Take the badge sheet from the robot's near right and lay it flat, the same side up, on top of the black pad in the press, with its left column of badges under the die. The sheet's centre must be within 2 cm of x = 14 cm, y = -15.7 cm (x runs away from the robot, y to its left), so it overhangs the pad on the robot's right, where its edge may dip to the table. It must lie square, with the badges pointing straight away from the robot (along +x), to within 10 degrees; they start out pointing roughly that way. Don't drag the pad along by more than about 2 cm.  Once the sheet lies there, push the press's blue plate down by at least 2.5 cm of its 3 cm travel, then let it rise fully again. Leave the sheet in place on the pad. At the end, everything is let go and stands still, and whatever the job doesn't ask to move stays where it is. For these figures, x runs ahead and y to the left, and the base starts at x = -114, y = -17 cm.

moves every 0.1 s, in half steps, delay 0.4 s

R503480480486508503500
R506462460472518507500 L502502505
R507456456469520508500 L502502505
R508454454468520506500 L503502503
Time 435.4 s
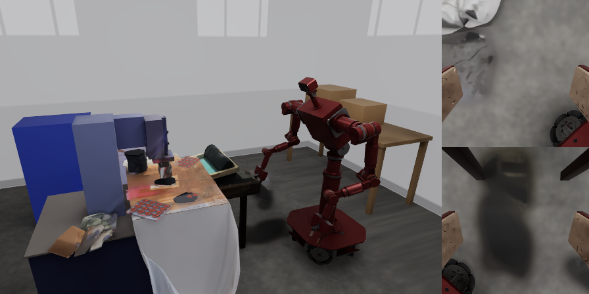C520 R581800830469594490466498594074e668709863 L651800639467594490467499594074e741708664 E500529

R507450458468520507494 L503502503
R505448462469518508494 L501502504
R504446465468518506500
R500442466468520507500
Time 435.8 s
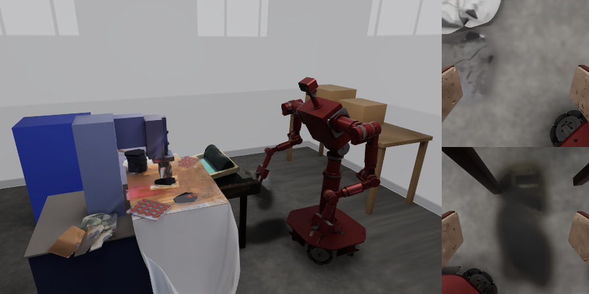C520 R582792822462590478475514596074e674707864 L651800639467594490467499594074e741708664 E500529

R499438472468520507500
R501436475468520507500
R499434478469520508494
R498432482468520506494
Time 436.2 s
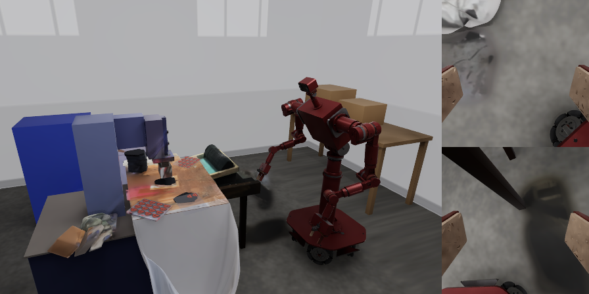C520 R583782815455582465485532594069e681704865 L651800639467594490467499594074e741708664 E500529

R498430487468520506500
R497428490468518507500
R499426496468518507500
R497426501470520506500
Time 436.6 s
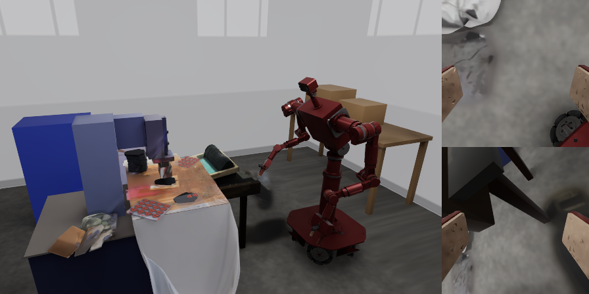C520 R582766809443567453496554584065e690699867 L651800639467594490467499594074e741708664 E500529

R498426506470520506494
R497424508468520507494
R500424513468518507500
R502426518468518506500
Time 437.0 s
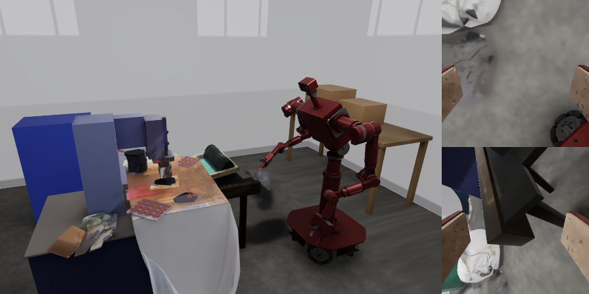C520 R582750806432552448503573569064e696694871 L651800639467594490467499594074e741708664 E500529

R502424524464522504500
R503422527466522507500
R504424531466520507495
R505424534468520507495
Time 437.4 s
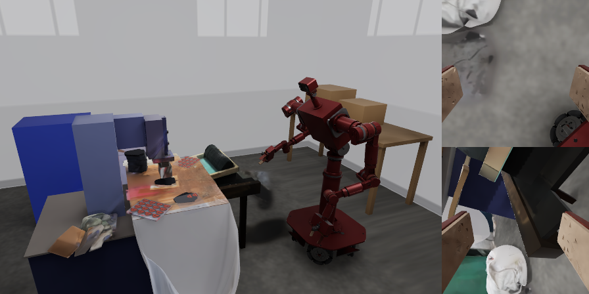C520 R582733808423535447504586552058e701688875 L651800639467594490467499594074e741708664 E500529

R509426539468520507500
R510428544468520507500
R511428546468520507500
R511428546468518507500
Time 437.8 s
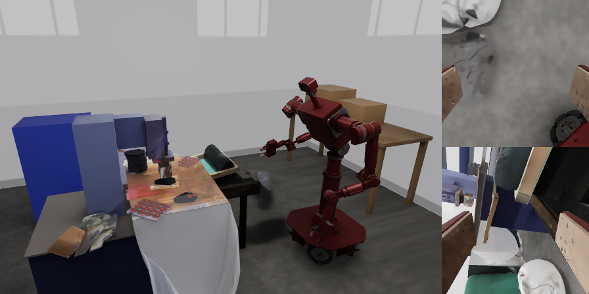C520 R583716813414519452505596529055e713682857 L651800639467594490467499594074e741708664 E500529

R506460530482510504500e514480486
R502492511496504501500
R499502504
R499502504
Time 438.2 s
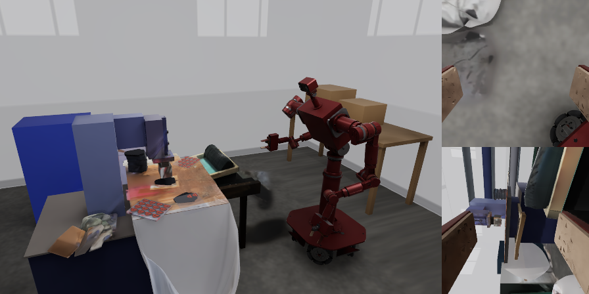C520 R585700821408503461501600505054e720675845 L651800639467594490467499594074e741708664 E500529

R499500504
R499500504
hold
B505501500
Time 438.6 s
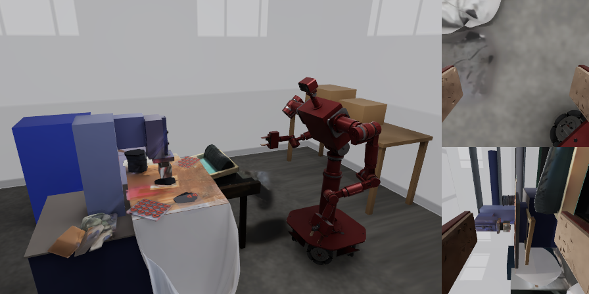C520 R586697824407500464500600501054e721673843 L651800639467594490467499594074e741708664 E500529

B509503501
B514504501
B517505501
B518505501
B519505502
B519506502
B519506502
B519506501
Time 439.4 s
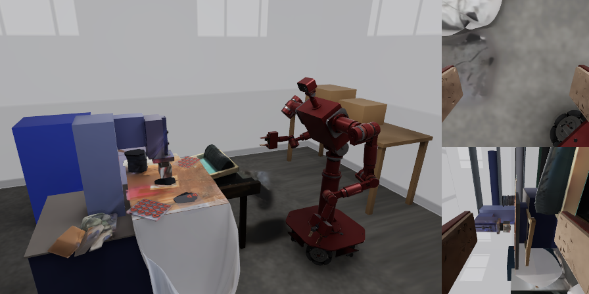C520 R583697822407500464500600500054e718673842 L649800637467594490467499594074e738708662 E500529

B518506501
B518506501
B518506502
B518505502
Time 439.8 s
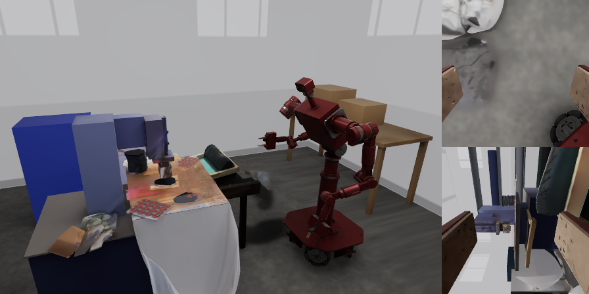C520 R579697819407500464500600500054e714673839 L644800634467594490467499594074e734708659 E500529

B519505502
B519505502
B519506502
B518506502
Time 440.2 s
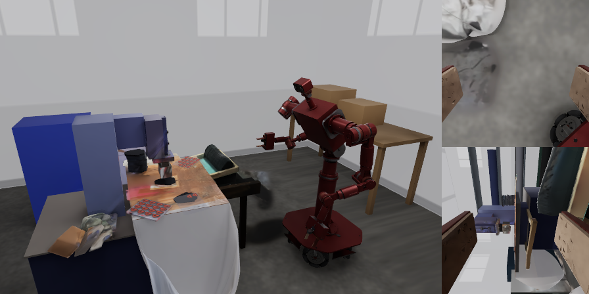C520 R575697816407500464500600500054e710673836 L641800631467594489466499594074e730708657 E500529

B518506502
B518506502
B518506502
B519506502
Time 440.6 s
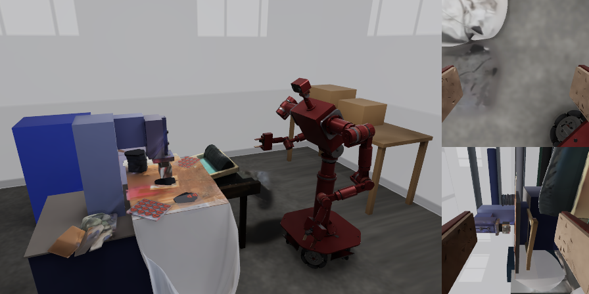C520 R570697812407500464500600500054e705673833 L637800628467594489466499594074e726708654 E500529

B519505502
B519505502
B519505501
B518506501
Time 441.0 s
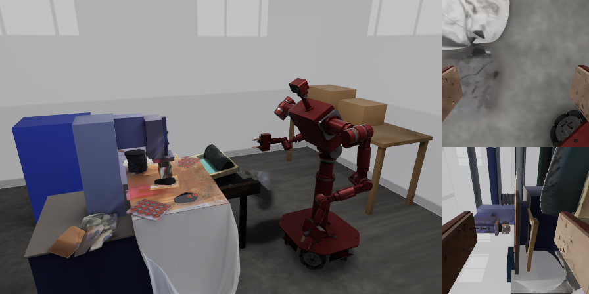C520 R566697809407500463500600500054e701673830 L633800625467594489466499594074e723708651 E500529

B518506502
B518506502
B518506502
B519506502
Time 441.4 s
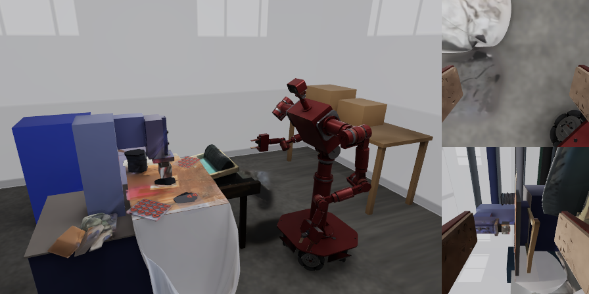C520 R562697806407500463500600500054e697673827 L629800622467594489465499594074e719708648 E500529

B519505502
B519505502
B519505502
B518506502
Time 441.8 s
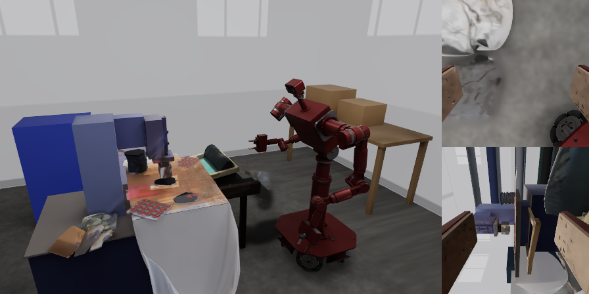C520 R557697802407500463500600500054e692673824 L626800619467594489465499594074e715708645 E500529

B518506502
B518506501
B518506502
B519506502
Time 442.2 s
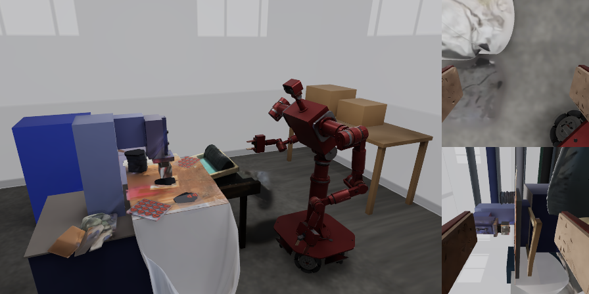C520 R553697799407500463500600500054e688673822 L623800616467594489465499594074e712708643 E500529

B519506502
B519505502
B519505502
B518505502
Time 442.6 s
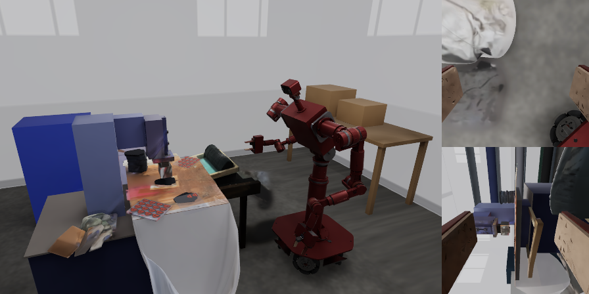C520 R549697796407500462500600500054e684673818 L619800612467594489465499593074e708708639 E500529

B518506501
B518506501
B518506502
B519506502
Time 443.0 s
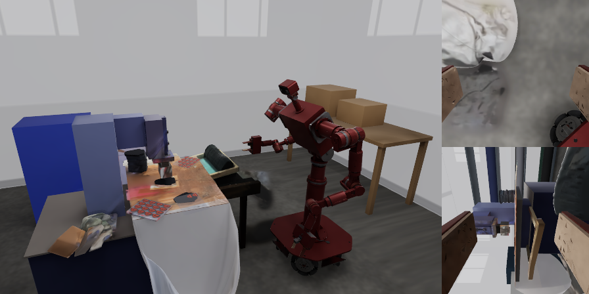C520 R544697792408500462500600500054e679673815 L615800609467594489464499593074e704708637 E500529

B519506502
B519505502
B519505502
B518505502
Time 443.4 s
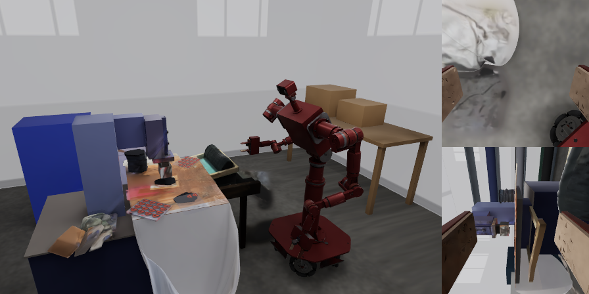C520 R540697789408500462500600500054e675673812 L611800606467594489464499593074e700708634 E500529

B518506502
B518506502
B518506502
B519506502
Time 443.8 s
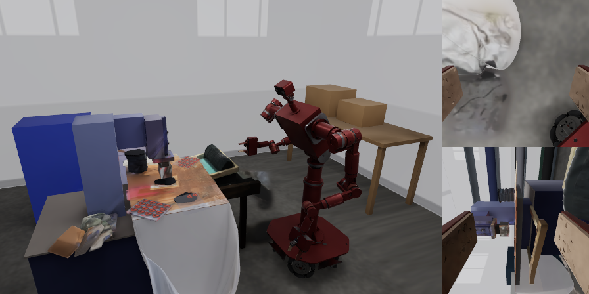C520 R536697785408500461500600500054e671673809 L607800603467594488464499593074e696708631 E500529

B519506501
B519506501
B519505502
B518505502
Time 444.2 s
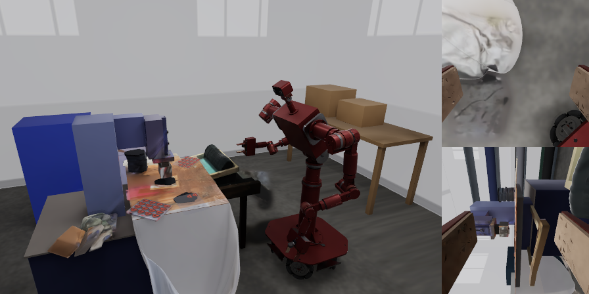C520 R532697782408500461500600500054e666673806 L604800600467594488463499593074e693708628 E500529

B518505502
B518506502
B518506502
B519506502
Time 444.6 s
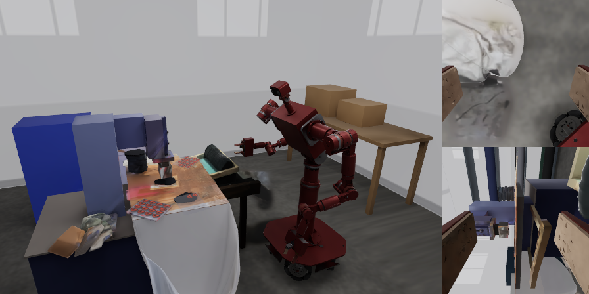C520 R528697778408500461500600500054e662673803 L600800596467594488463499593074e689708625 E500529

B519506502
B519505502
B519505501
B518505501
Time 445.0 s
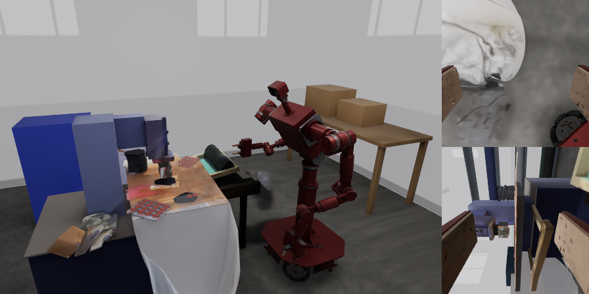C520 R524697775408500460500600500054e658673801 L597800594467594488463499593074e686708622 E500529

B518506502
B518506502
B518506502
B519506502
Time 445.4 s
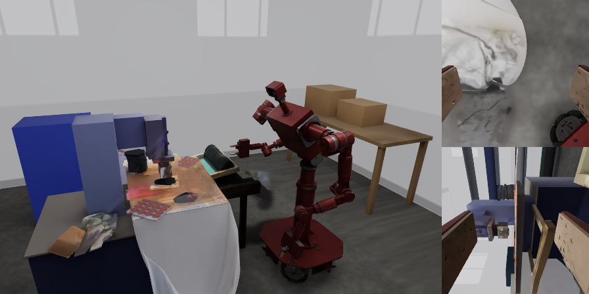C520 R520697772408500460500600500054e654673797 L594800590467594488462499593074e682708619 E500529

B519506502
B519506502
B519505502
B518505502
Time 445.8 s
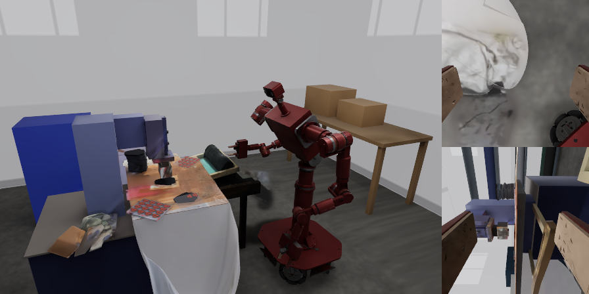C520 R515697768408500460500600500054e649673794 L590800587467594488462499593074e678708616 E500529

B518505502
B518506501
B518506501
B519506502
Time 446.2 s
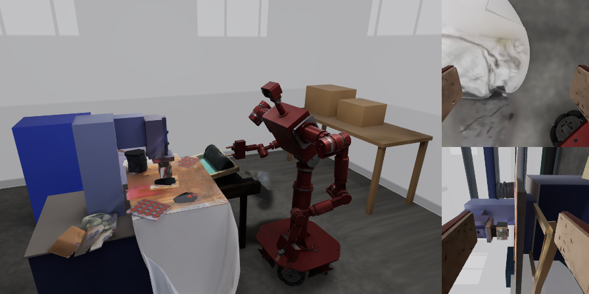C520 R511697764409500460500600500054e645673791 L586800583467594488462499592074e674708613 E500529

B519506502
B519505502
B519505502
B518505502
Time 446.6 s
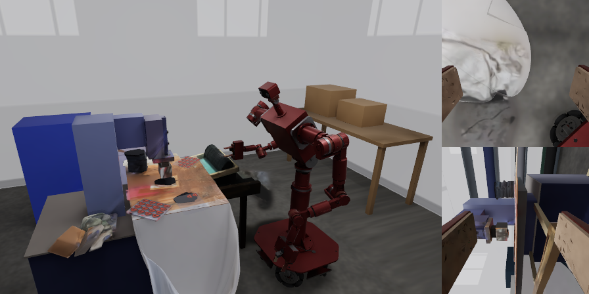C520 R507697761409500459500600500054e641673788 L582800580468594488462499592074e671708610 E500529

B518506502
B518506502
B518506502
B519506502
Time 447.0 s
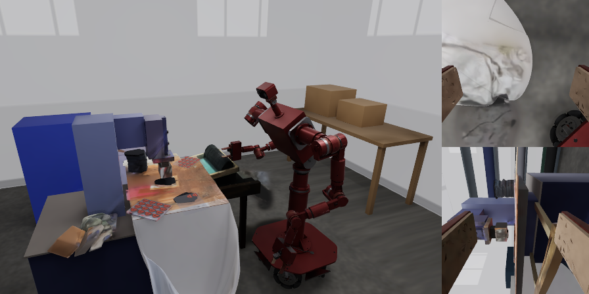C520 R503697757409500459500600500054e637673785 L579800577468594488461499592074e667708607 E500529

B519506502
B519505501
B519505502
B518505502
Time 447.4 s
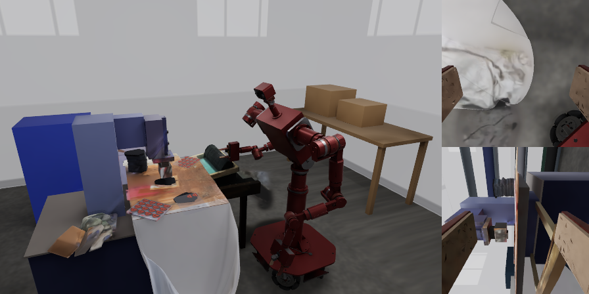C520 R499697754409500459500600500054e633673782 L575800573468594488461499592074e663708604 E500529

B518506502
B518506502
B518506502
B519506502
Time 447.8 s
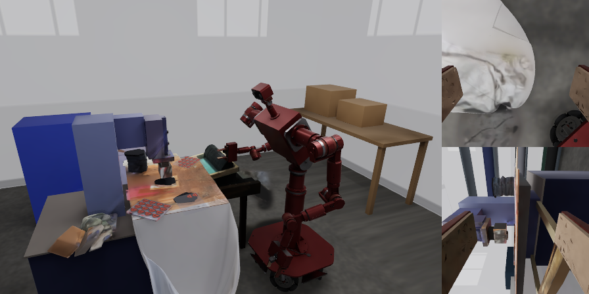C520 R495697750409500458500600500054e628673778 L572800570468594487461499592074e660708601 E500529

B519505502
B519505501
B519505502
B518506502
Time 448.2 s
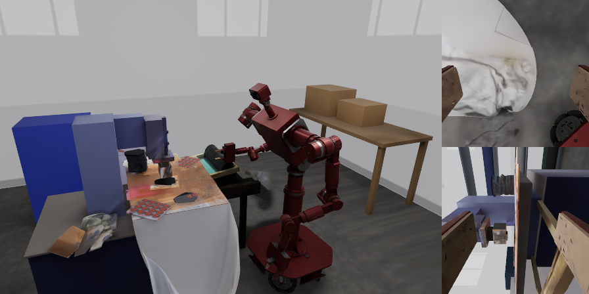C520 R491697747409500458500600500054e624673775 L568800567468594487460499592074e656708598 E500529

B518506502
B518506502
B519506502
B519505501
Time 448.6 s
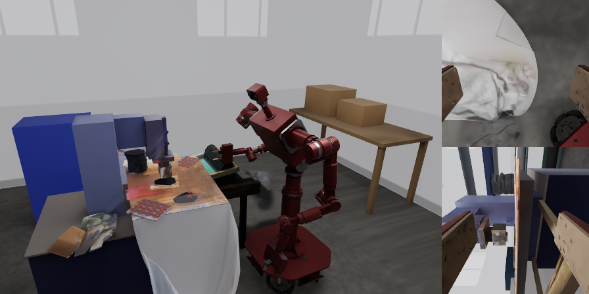C520 R486697743409500458500600500054e620673772 L565800564468594487460499592074e653708595 E500529

B519505501
B519505502
B518506502
B518506502
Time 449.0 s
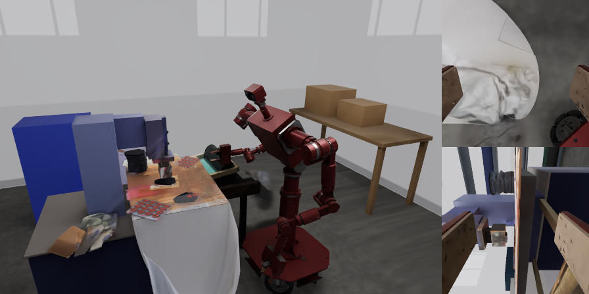C520 R482697739409500457500600500054e616673769 L561800560468594487460499592074e649708592 E500529

B518506502
B519506502
B514504501
B509503501
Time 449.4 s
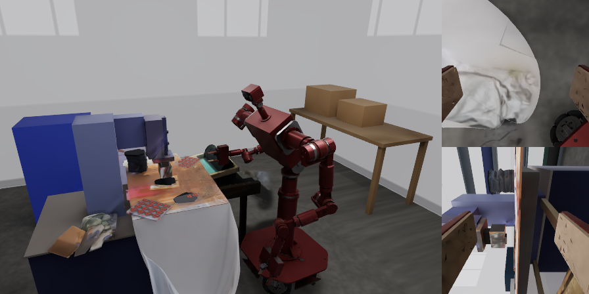C520 R478697736410500457500600500054e612673766 L558800557468594487459499591074e645708589 E500529

hold
hold
hold
hold
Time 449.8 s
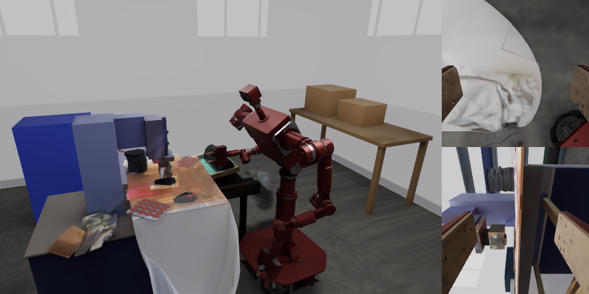C520 R475697733410500457500600500054e608673763 L555800554468594487459499591074e642708586 E500529

E390628
E390628
E433585
E483524
hold
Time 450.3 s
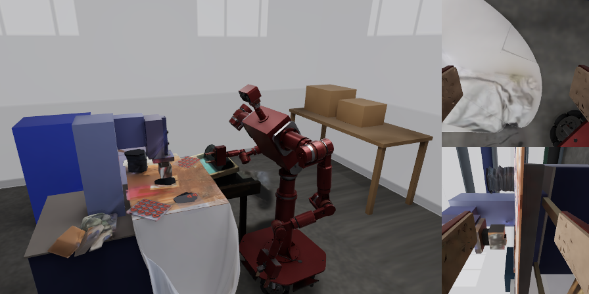C520 R474697732410500457500600500054e607673762 L554800553468594487459499591074e642708585 E500529

hold
R490500495
R483502488
R479502486
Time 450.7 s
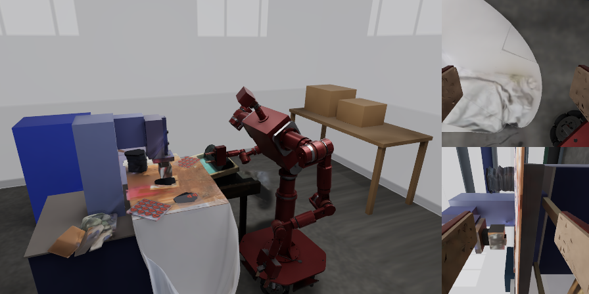C520 R474697732410500457500600500054e607673762 L554800553468594487459499591074e642708585 E478555

R479502488
R479500488
R477498487e482522518
R479500490e482522520
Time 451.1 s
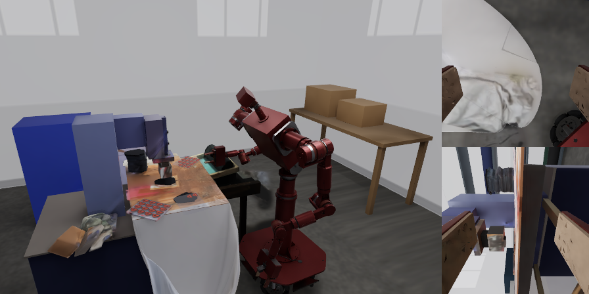C520 R472697731409500458500600501054e606675762 L554800553468594487459499591074e642708585 E478555

R479500490
R487500495500500500460
R496498498500500500460
R500500500500500500471
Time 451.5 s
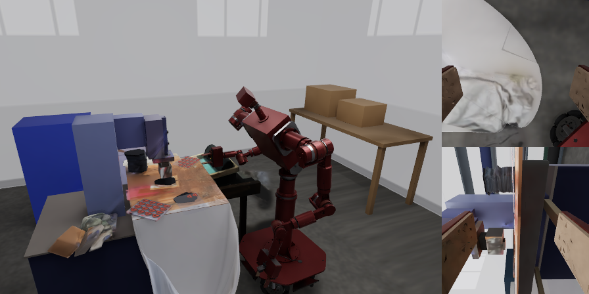C520 R467697728409501457501600500054e603680764 L554800553468594487459499591074e642708585 E478555

R500500500500500500482
R500500500500500500492
R500500500500500500492
R500500500500500500492
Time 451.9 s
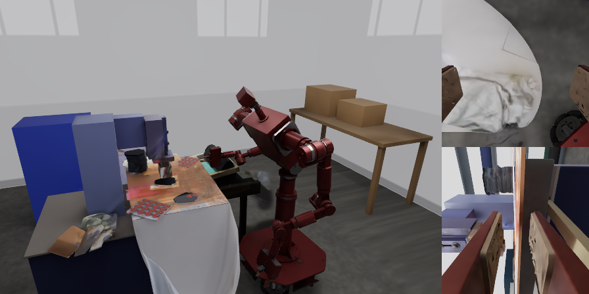C520 R465697727409500457500600500013e601682765 L554800553468594487459499591074e642708585 E478555

R500468498500486500492
R500434496500474500492
R499422494502468502492
R497424494502468502492
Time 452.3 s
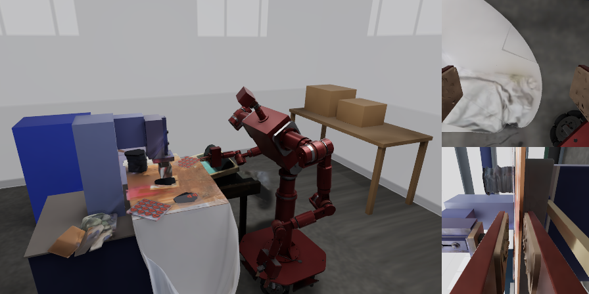C520 R465697727409500457500600500009e600682768 L554800553468594487459499591074e642708585 E478555

R478432482504466502492
R459440467504464500492
R448442458502464502492
R444446456502464504492e306468588
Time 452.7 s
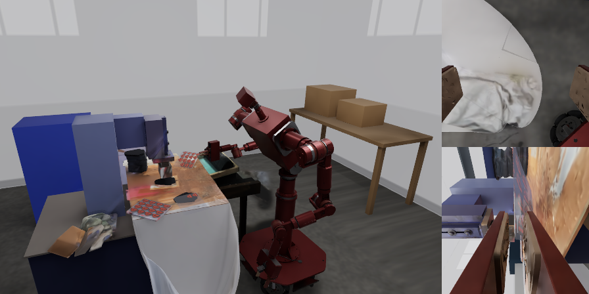C520 R464684726419500442500600499009e589682794 L554800553468594487459499591074e642708585 E478555

R440448457502464502492
R440448457504464504492
R464466476502480504492
R488486495e482502496
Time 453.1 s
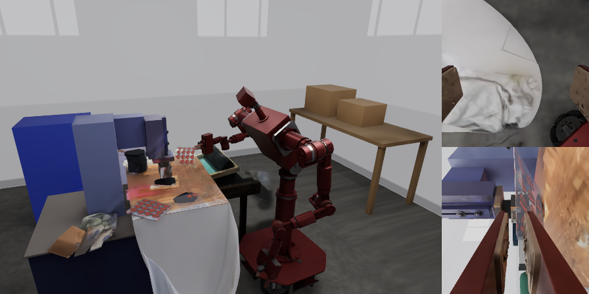C520 R456672719436500423501600499009e554677825 L554800553468594487459499591074e642708585 E478555

Re505508494
hold
hold
hold
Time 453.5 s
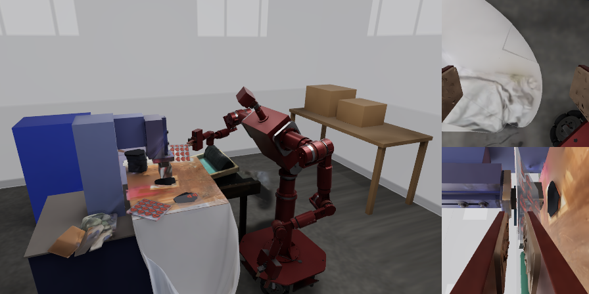C520 R446664712452500412500600500009e526671832 L555800553468594487459499591074e642708585 E478555

R491506493500498500492
R483510488500496500492
R479510486500496500492
R479510486500496500492
R481508488500494502492
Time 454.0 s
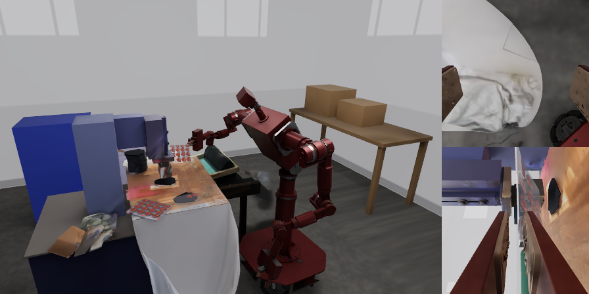C520 R446664711453500412500600500009e526672831 L555800553468594487459499591074e642708585 E478555

R479508488
R479510486500496500492
R480512484502494500492
R479510486500494500492
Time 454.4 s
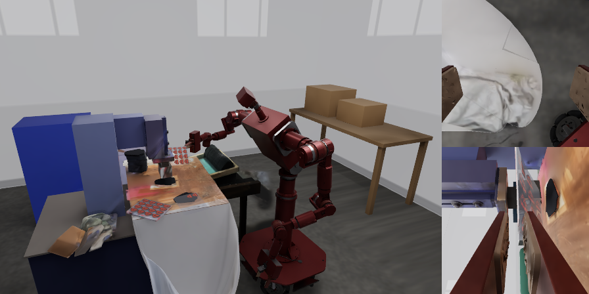C520 R442667709456500410500600500009e521675828 L555800553468594487459499591074e642708585 E478555

R479508488e485524476
R481510486500496500492
R482512484500494500492
R477510485500494500492
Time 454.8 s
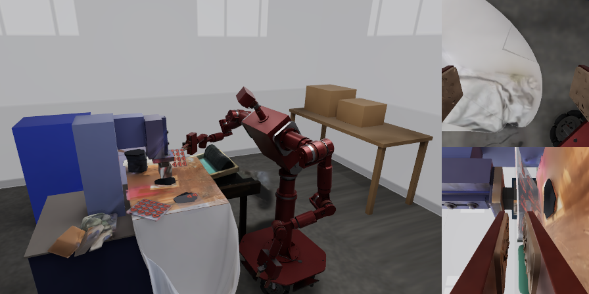C520 R438669706459501409500600501009e516679825 L555800553468594487459499591074e642708585 E478555

R477510485
R481508486500496502492
R484510484502494502492
R482510482
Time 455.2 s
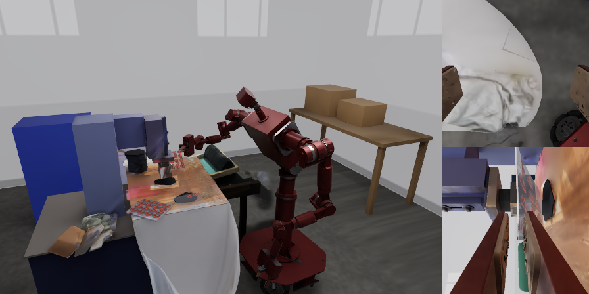C520 R434672703462501407500600501009e512683820 L555800553468594487459499591074e642708585 E478555

R482510482502496500492
R484512482504494500492
R486510478506496503492
R489510475509498505492e481510476
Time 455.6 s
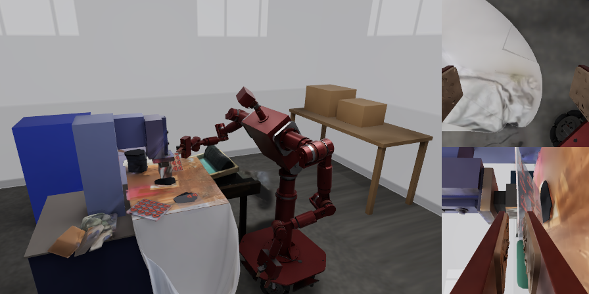C520 R430674700465501406500600501009e508685816 L555800553468594487459499591074e642708585 E478555

R492508477510500503492e484510478
R496508477513500506492
R499512476517500508492
R498508480513500506492
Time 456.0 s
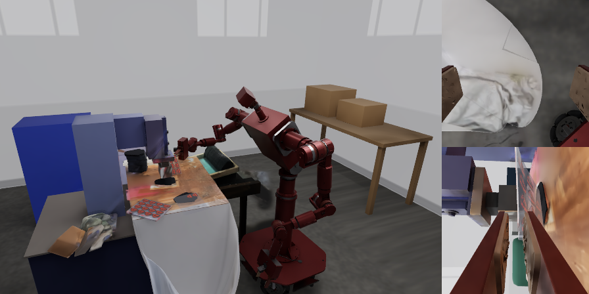C520 R426677696468505405498600506009e503686812 L555800553468594487459499591074e642708585 E478555

R500510484519500508492e481498488
R504516480529500511492e476498483
R502510486521500508492
R501510488521500510492
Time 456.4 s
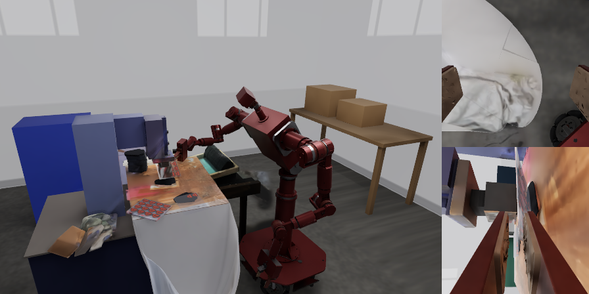C520 R426679691468512406496599514009e499687809 L555800553468594487459499591074e642708585 E478555

R504518484529500511492e475502475
R504520484535500514492e474512461
R504522484533500514492
R501512490519500508492
